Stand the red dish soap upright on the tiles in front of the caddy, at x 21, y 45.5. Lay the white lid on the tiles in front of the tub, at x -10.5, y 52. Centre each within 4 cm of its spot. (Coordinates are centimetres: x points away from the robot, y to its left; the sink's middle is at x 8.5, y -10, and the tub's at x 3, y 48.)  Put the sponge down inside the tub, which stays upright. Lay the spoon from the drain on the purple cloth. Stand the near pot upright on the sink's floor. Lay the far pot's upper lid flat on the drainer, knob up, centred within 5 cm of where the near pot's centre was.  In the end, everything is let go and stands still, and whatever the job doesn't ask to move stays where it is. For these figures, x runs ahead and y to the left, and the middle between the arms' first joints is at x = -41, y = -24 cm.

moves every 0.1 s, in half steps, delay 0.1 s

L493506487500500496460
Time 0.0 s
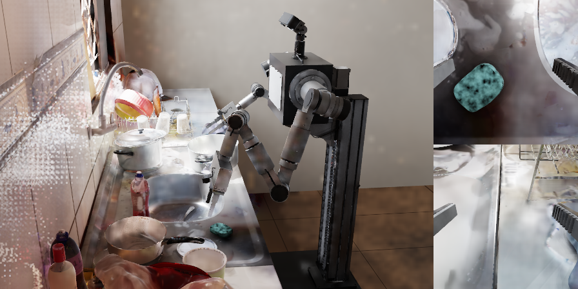C521 R488688807420560490487499599092e611670836 L492692606472596497491501600093e551674604

L485510470501498492460
L473516447502498484460
L465522432504498478460
L465520432504496478470
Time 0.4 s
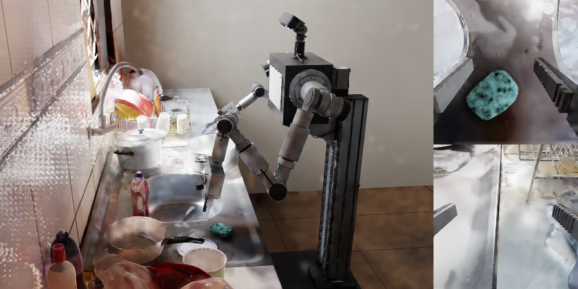C521 R488688807420560490487499599092e611670836 L488696599482598498492501600051e548671600

L468518438502496482483
L477512453501498488493
L483506468501498492500
L492502483
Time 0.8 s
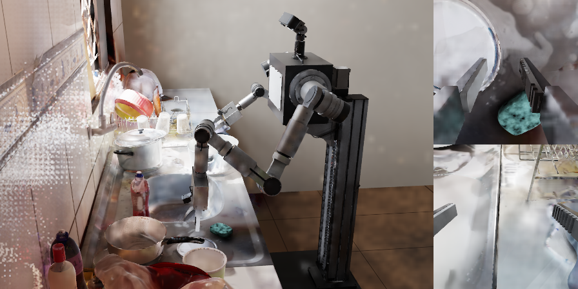C521 R488688807420560490487499599092e611670836 L482700588494600500490500600030e542664594

L497498494
hold
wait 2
L502514500
L504532502
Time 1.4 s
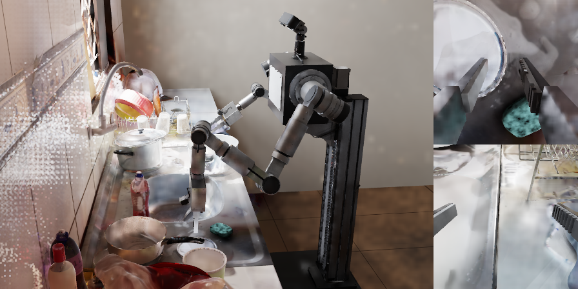C521 R488688807420560490487499599092e611670836 L481700586494600500490500599030e541663593

L504534502
L502530500
L500518500
L500506500
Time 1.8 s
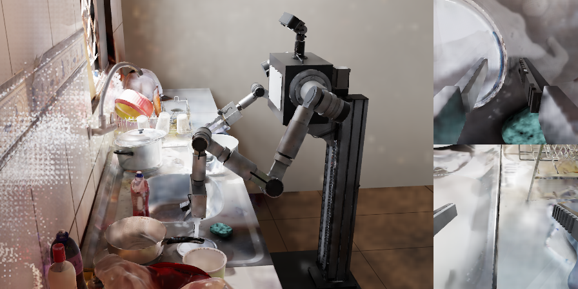C521 R488688807420560490487499599092e611670836 L482706586494600500490500599029e544665593

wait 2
L500502500
hold
L500504500
L500506500
L500506500
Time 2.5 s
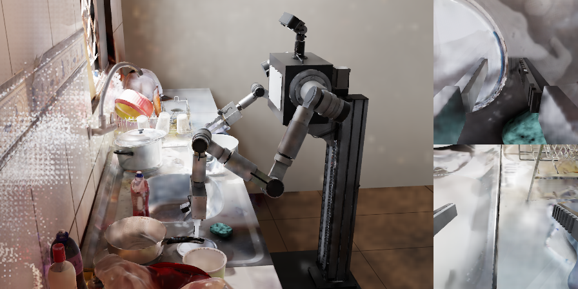C521 R488688807420560490487499599092e611670836 L482707586494600500489500599029e544665593

L500504500
L500504500
L500506500
L500506500
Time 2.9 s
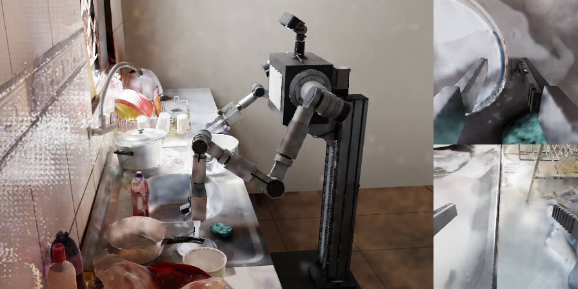C521 R488688807420560490487499599092e611670836 L482707586494600500489500599029e545666593

L500506500
L500506500
L500504500
L500500500
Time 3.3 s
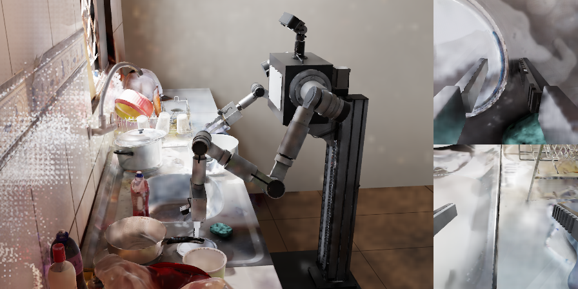C521 R488688807420560490487499599092e611670836 L482708586494600499489500599029e545666593

hold
hold
L500498500
L500496500
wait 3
L500500500500500500471
L500500500500500500471
L500500500500500500481
L500498500500500500493
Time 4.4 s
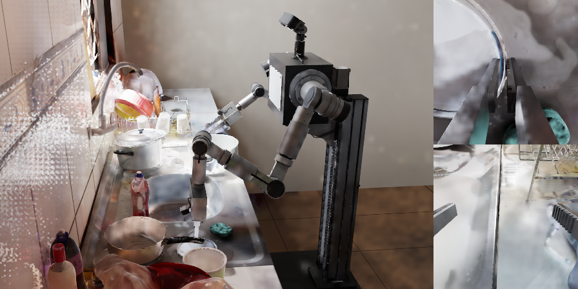C521 R488688807420560490487499599092e611670836 L482708586494600499489500599003e545666593

hold
hold
hold
L502484500
L502466500
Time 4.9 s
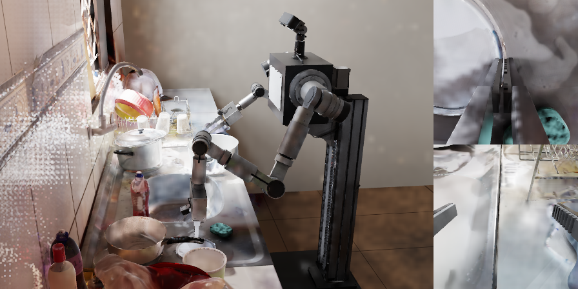C521 R488688807420560490487499599092e611670836 L482708586495600499489500599003e545666593

L527454489
L553450477500504500498
L582472464500506500498
L605494459500506500498
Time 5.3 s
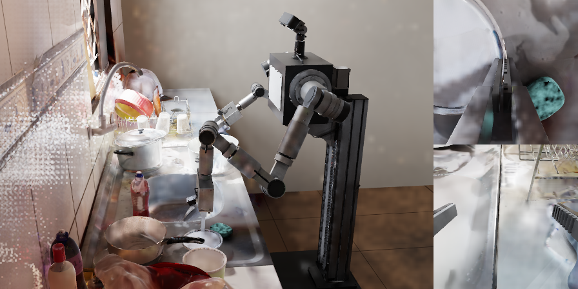C521 R488688807420560490487499599092e611670836 L490699583494600500492500600003e547665591

L612502451500506498498
L610502449500508498498
L596502432498506500498
L583504416498504500498
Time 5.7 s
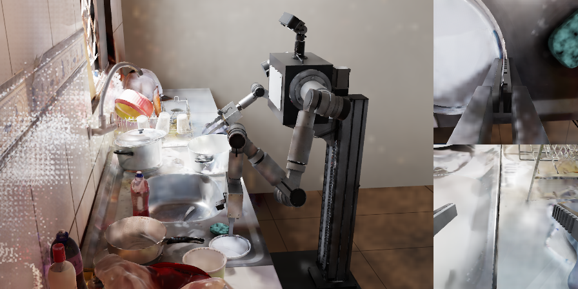C521 R488688807420560490487499599092e611670836 L512698573494600500497500600003e562670584

L561504400e568480443
L540504388e553468439
L526502390
L517502399
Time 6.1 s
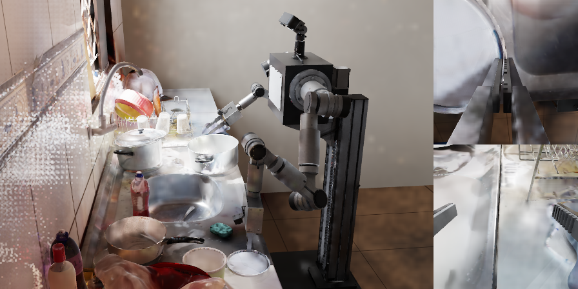C521 R488688807420560490487499599092e611670836 L523699551494600500499500600003e575666574

L510514425
L508524445
L505528470
L503530490
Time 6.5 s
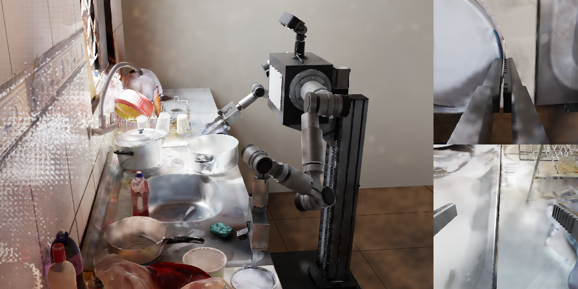C521 R488688807420560490487499599092e611670836 L525703537494600500499500600003e578662569

L500518498
L500506500
hold
hold
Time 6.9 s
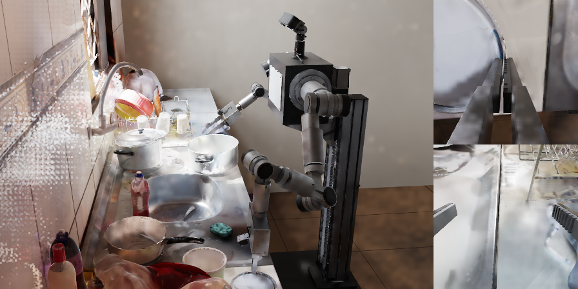C521 R488688807420560490487499599092e611670836 L525705536494600500498500600003e579663569

L500500500500500500516
L500498500500500500516
L500480500500500500510
L500460500
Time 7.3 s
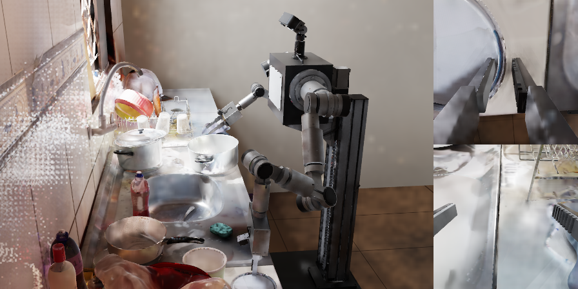C521 R488688807420560490487499599092e611670836 L526705536495600500498500600016e579662569

L487446531502512502540
L475440562502524502540
L464462593502536504540
L458488616503544508540
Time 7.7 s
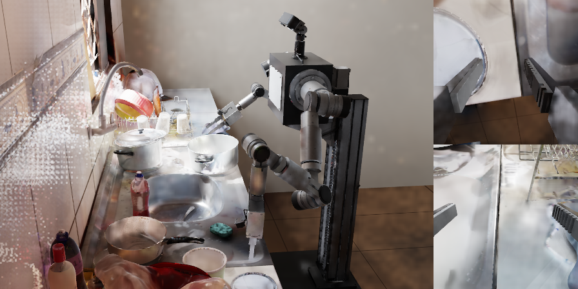C521 R488688807420560490487499599092e611670836 L522695545493600501511500599046e575661568

L455498626505546509527
L455496624503546506515
L455496624503546506500
L457496622503546506500
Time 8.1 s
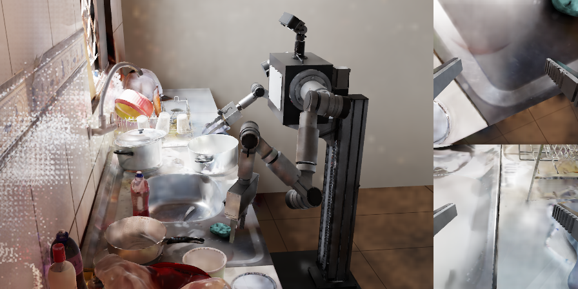C521 R488688807420560490487499599092e611670836 L513694571490599506543499590078e569665574

L463496605503540506500
L467496589503534506500
L477498562502522504500
L483498543500514502500
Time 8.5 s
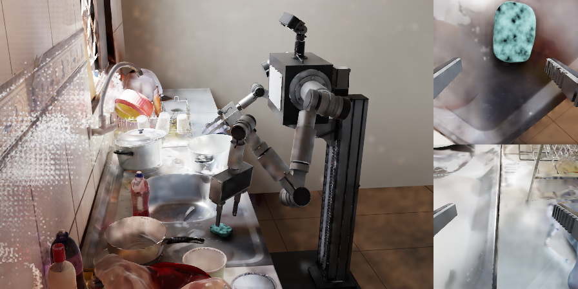C521 R488688807420560490487499599092e611670836 L506693591488599512566499575079e562666579

L492500519500508500500
L497500506
hold
hold
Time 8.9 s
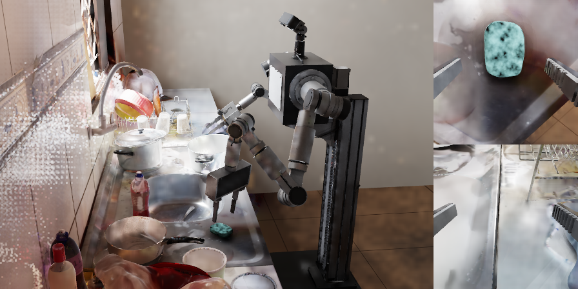C521 R488688807420560490487499599092e611670836 L504693596488599512570499572079e560667580

L498516502
L496534504
L495552508
L493564509
L495554508
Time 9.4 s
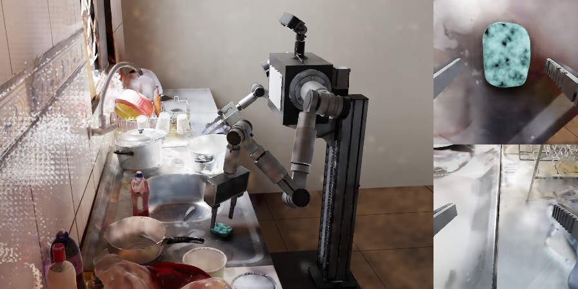C521 R488688807420560490487499599092e611670836 L503701596488598512570500572079e564669581

L498538504
L500518502
L502506502
hold
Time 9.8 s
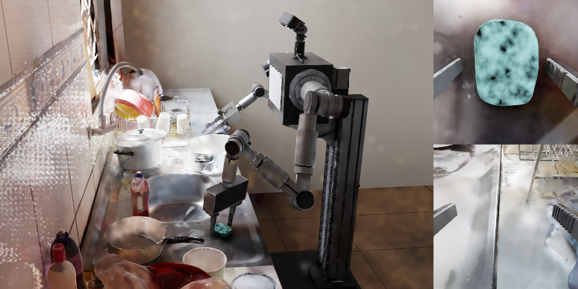C521 R488688807420560490487499599092e611670836 L502707597488599512570500572079e567671583

hold
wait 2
L500500500500500502460
L500500500500500502460
L500500500500500500460
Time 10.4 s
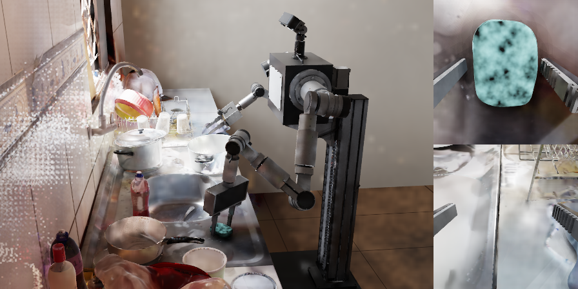C521 R488688807420560490487499599092e611670836 L502708597488598512570500572063e567671583

L500500500500500500460
L500500500500500500460
L500500500500500500460
L500500500500500500460
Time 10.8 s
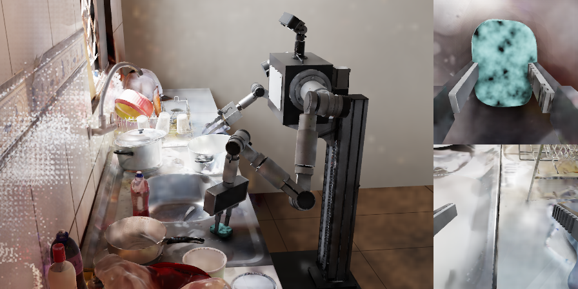C521 R488688807420560490487499599092e611670836 L502708597488598512570500572041e567671583

L500500500500500500460
L499480494
L497460488
L495426475
L494402463
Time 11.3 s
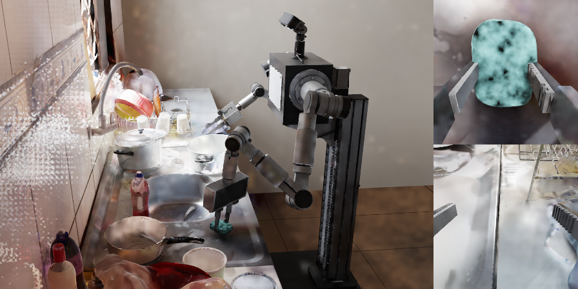C521 R488688807420560490487499599092e611670836 L502702596488599513570499571041e564669581

L487400436500492502490
L483404414500484502490
L479432391500470500490
L477460377500458500490
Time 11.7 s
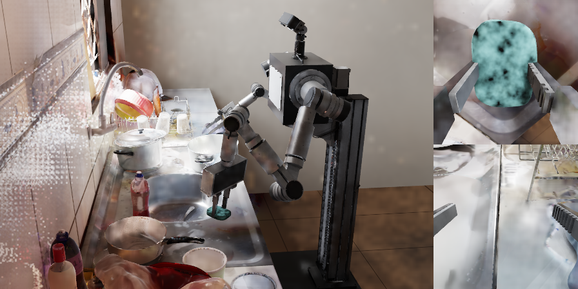C521 R488688807420560490487499599092e611670836 L499683581487598512563499577041e555658574

L478480369500456502490
L478490367498458502490
L480500367498458500490
L478504369500458500490
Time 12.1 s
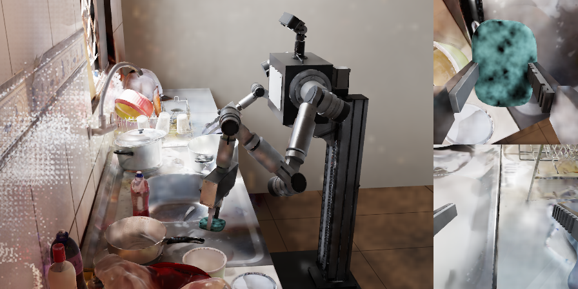C521 R488688807420560490487499599092e611670836 L495679554484598507536500593041e555649566

L480506387500464500490
L484506404500470500490
L489506432500478502490
L493502455500486502490
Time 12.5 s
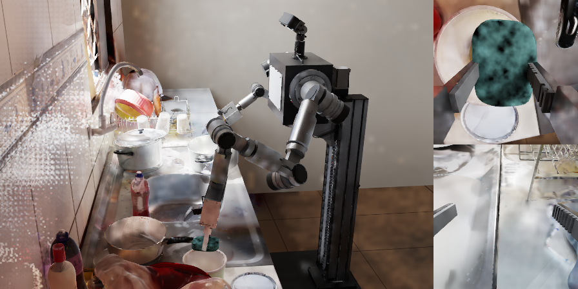C521 R488688807420560490487499599092e611670836 L491681531482598503511499599041e555640561

L496500479500494500490
L498498496
hold
hold
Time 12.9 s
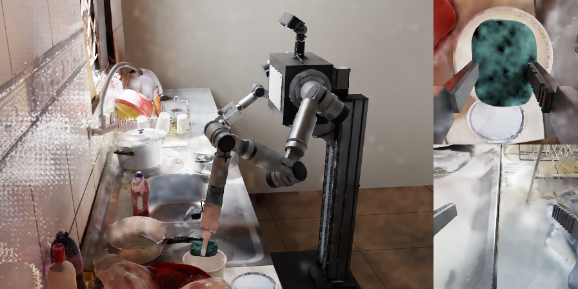C521 R488688807420560490487499599092e611670836 L490681527482598502507499600041e554639560

hold
L502518500
L502536500
L502560500
L502578500
L504572500
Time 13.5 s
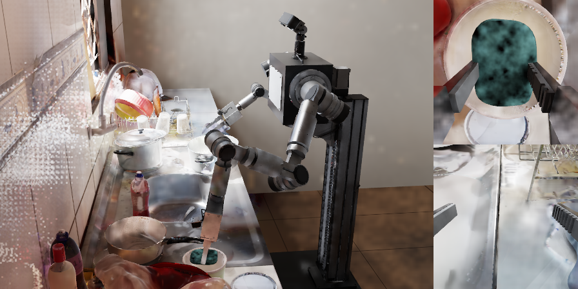C521 R488688807420560490487499599092e611670836 L490690527482598501507500600041e556642561

L502560500
L500544500
L502534502
L502518500
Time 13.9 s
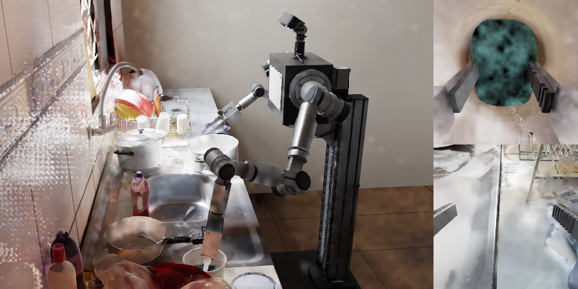C521 R488688807420560490487499599092e611670836 L490701527482598501507500600041e558647563

L500506500
hold
hold
hold
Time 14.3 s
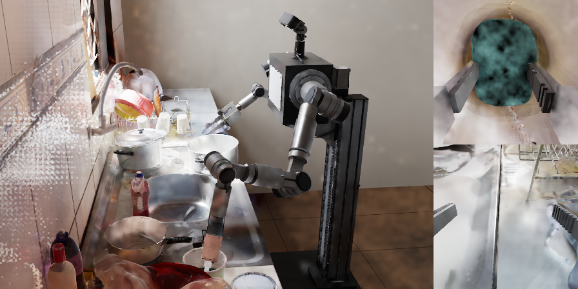C521 R488688807420560490487499599092e611670836 L491703527482598501507500600041e558648564

L502500500500500500520
L500500500500500500520
L500480500500500500516
L500460500
L500426500
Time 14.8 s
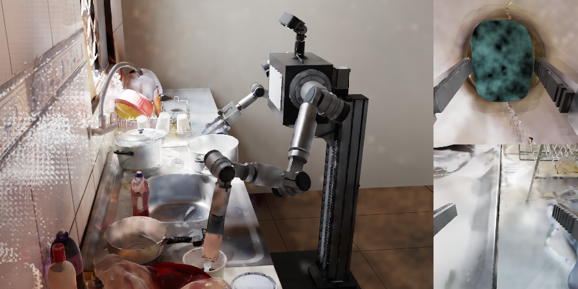C521 R488688807420560490487499599092e611670836 L491701527482598502507500600058e558647563

L500398500
L488392521499498506533
L478396542499496512533
L462434578497494524523
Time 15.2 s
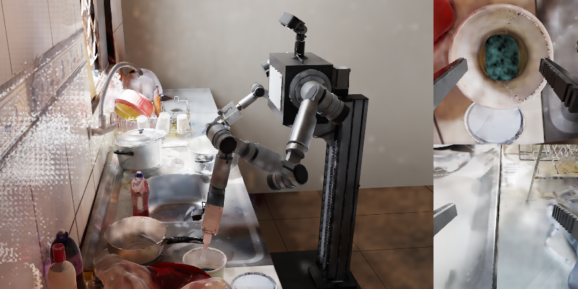C521 R488688807420560490487499599092e611670836 L490680529480598500505501600074e555642562

L449466607497492532510
L449484621499490530500
L447484619499490532500
L447482619499492532500
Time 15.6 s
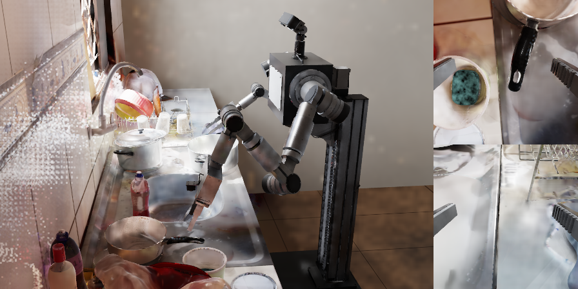C521 R488688807420560490487499599092e611670836 L478671552458591497498503600090e552653572

L447482619499492532500
L447480619499490532500
L447480619499490532500
L447480617499492532500
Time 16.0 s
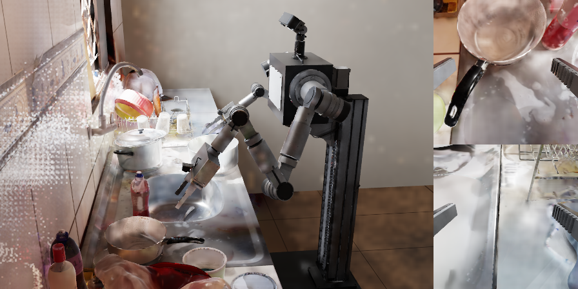C521 R488688807420560490487499599092e611670836 L467667577438578491490503599090e550665588

L449480617499492532500
L457482600499492528500
L463484585499492524500
L476490560498494516500
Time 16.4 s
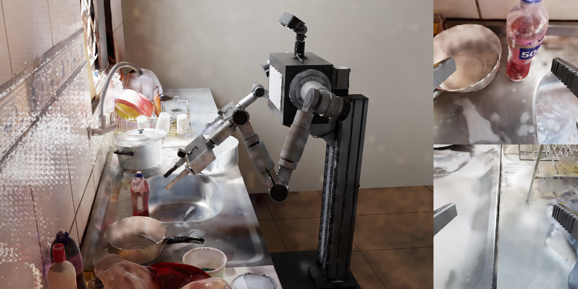C521 R488688807420560490487499599092e611670836 L457662599423563486484502599090e550674603

L484494541499498510500
L492498515
hold
hold
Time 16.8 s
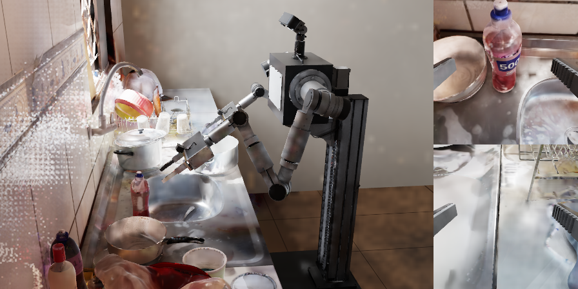C521 R488688807420560490487499599092e611670836 L453661606419557485482501598090e551676610

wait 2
L484512496
L469524493
L449538489
L435548487502498500500
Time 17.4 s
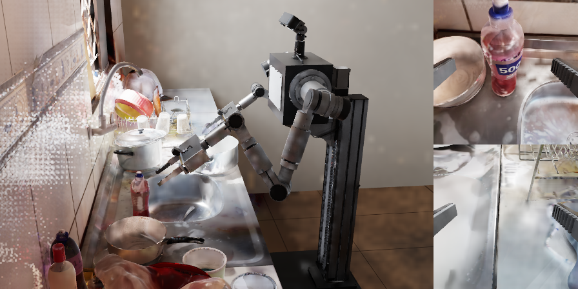C521 R488688807420560490487499599092e611670836 L448664606419557485482501598090e552676610

L433550487
L435546487
L451534489
L467522492
